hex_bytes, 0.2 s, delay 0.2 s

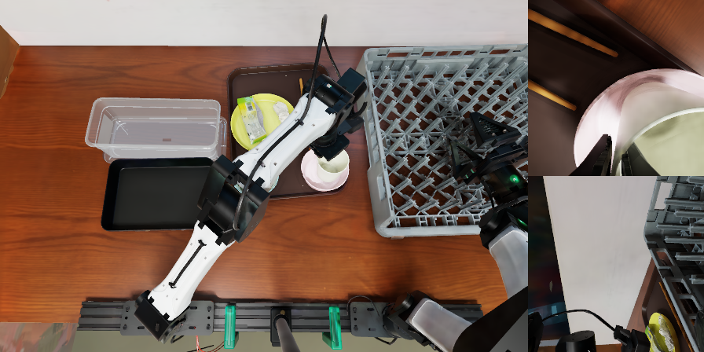R 400 568 291, -29 16 94, 13 98 -13, 91. L 145 715 317, 17 98 3, 61 -8 -79, 6. Camera 792, 0 94 33, 100 0 0

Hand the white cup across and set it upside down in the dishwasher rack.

80080080080080080000082980E7607FD7F67FFFFF
